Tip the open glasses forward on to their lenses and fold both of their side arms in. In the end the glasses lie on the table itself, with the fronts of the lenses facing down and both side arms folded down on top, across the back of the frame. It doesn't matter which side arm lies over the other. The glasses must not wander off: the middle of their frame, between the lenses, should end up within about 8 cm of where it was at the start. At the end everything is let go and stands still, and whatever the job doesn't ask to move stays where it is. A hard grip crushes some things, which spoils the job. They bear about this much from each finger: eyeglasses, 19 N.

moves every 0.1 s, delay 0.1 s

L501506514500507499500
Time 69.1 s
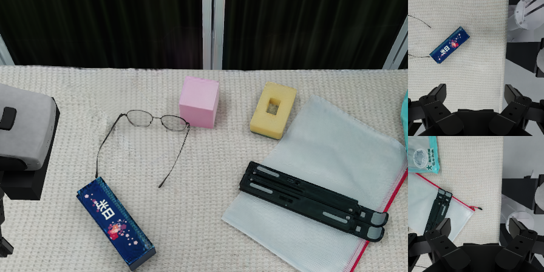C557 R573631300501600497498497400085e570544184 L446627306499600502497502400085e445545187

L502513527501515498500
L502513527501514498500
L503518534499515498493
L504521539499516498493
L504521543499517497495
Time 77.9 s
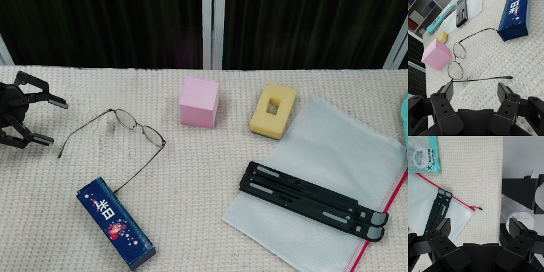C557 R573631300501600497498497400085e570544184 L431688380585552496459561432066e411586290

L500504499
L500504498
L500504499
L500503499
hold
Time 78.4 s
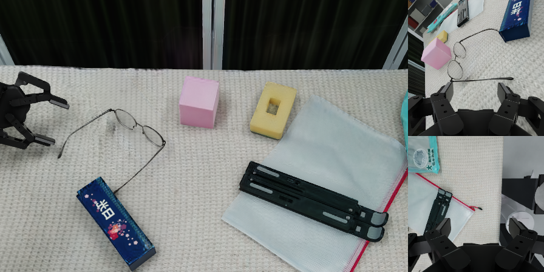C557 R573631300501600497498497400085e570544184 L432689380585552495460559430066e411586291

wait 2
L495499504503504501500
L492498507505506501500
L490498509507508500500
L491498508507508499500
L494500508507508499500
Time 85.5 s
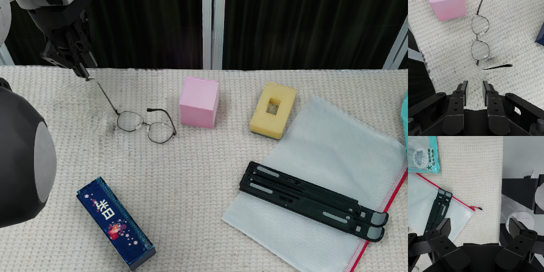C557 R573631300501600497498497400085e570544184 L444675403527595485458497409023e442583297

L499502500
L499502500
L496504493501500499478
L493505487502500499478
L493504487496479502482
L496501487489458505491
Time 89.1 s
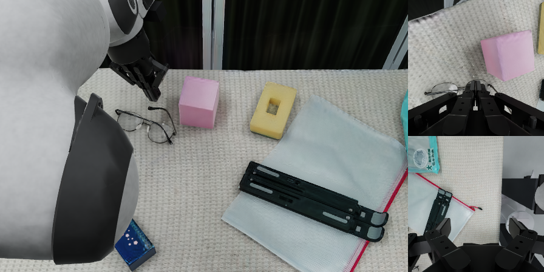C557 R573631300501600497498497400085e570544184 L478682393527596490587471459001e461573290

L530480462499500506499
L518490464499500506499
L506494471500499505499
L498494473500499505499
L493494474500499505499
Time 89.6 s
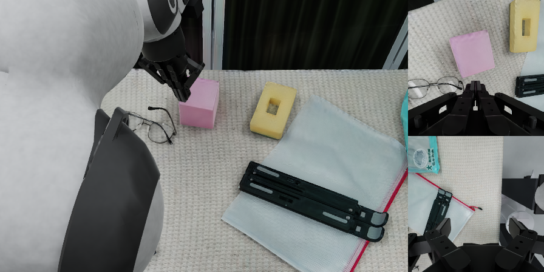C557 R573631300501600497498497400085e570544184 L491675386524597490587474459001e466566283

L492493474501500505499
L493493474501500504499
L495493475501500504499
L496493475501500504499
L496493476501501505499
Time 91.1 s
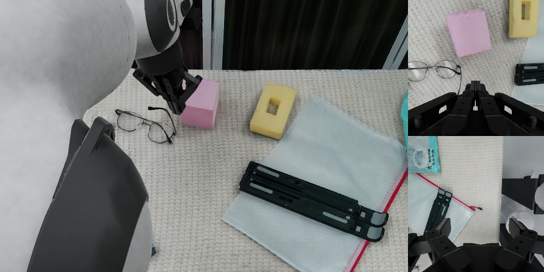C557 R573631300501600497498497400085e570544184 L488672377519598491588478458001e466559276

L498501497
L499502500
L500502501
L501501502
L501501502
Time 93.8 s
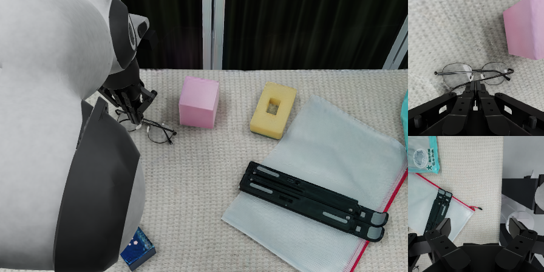C557 R573631300501600497498497400085e570544184 L467692386515598491590483459001e462571288

L504466503500501495499
L502473499499501496499
L500484496498501497499
L498493494498501497499
L498498493498501498499
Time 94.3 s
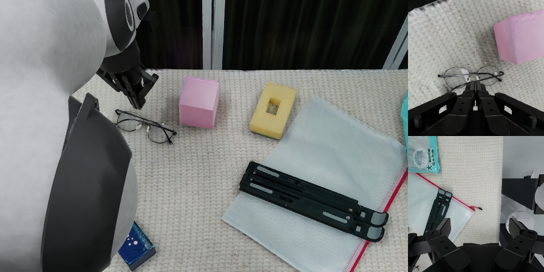C557 R573631300501600497498497400085e570544184 L469684389517598493589482458001e462568286

L498498493498501498499
L498498495
L499498496
L501497498
L502497499
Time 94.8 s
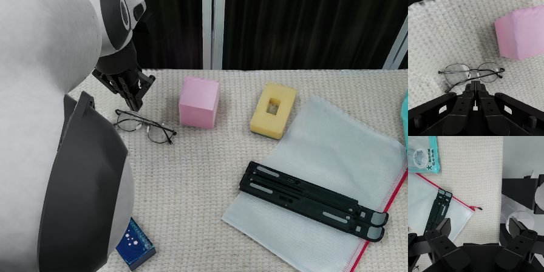C557 R573631300501600497498497400085e570544184 L467684387517598491589480458001e461568286

L503498499
L503499499
L502501499
hold
hold
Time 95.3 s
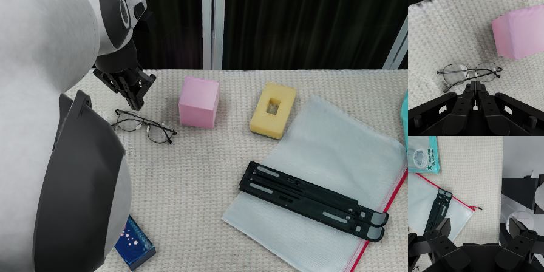C557 R573631300501600497498497400085e570544184 L468683387518598491588480458001e461567286

hold
hold
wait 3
L494477504500499500540
L487454506500499500540
L481433508500500500540
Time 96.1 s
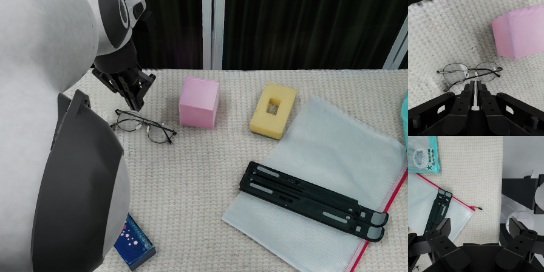C557 R573631300501600497498497400085e570544184 L468681387519598491588479458010e460566285

L476420509499500501540
L480440506499500502540
L487466503498499502540
L493491501498499503540
L497505500497499503534
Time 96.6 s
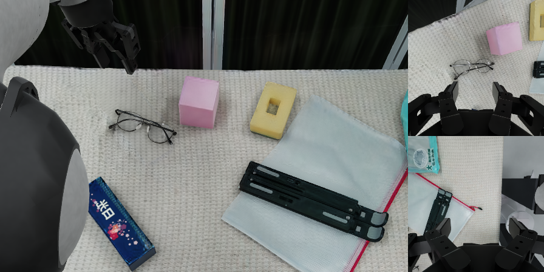C557 R573631300501600497498497400085e570544184 L462658390522597493587477457055e456560280

L497508501497499504525
L497508501497499504516
L498506502498499503506
L499503504499499503500
L499500504
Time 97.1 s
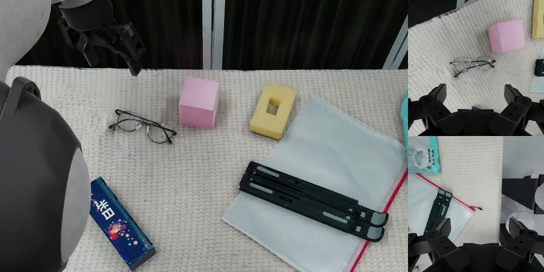C557 R573631300501600497498497400085e570544184 L462660389520598491588478458085e456560281

L499499503
L499498502
hold
hold
hold
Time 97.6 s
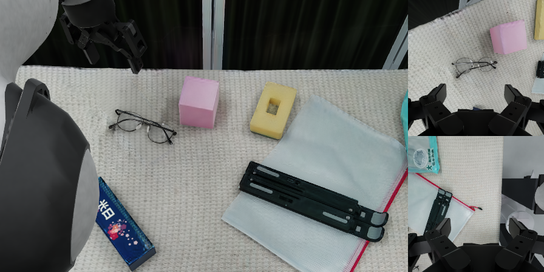C557 R573631300501600497498497400085e570544184 L462660390518598491589480458085e457561281

hold
hold
hold
hold
hold
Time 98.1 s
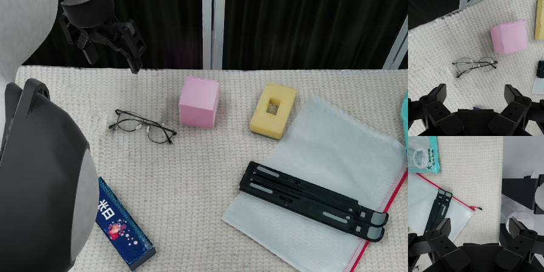C557 R573631300501600497498497400085e570544184 L461660390518598491589480458085e457561281

hold
hold
hold
hold
hold
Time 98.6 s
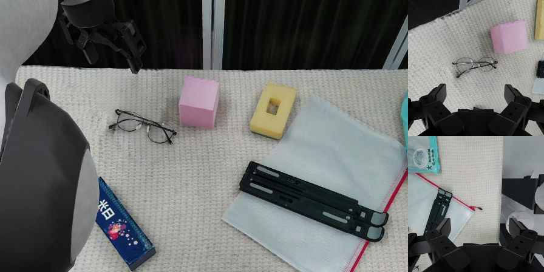C557 R573631300501600497498497400085e570544184 L462660390518598491589480458085e457561281

hold
hold
hold
hold
hold
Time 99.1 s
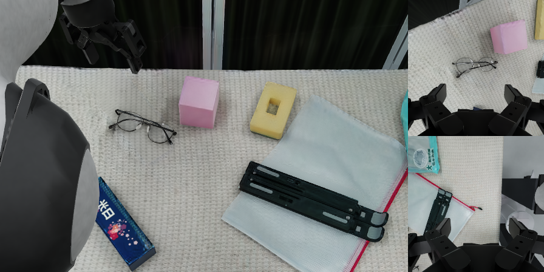C557 R573631300501600497498497400085e570544184 L462660390518598491589480458085e457561281

done
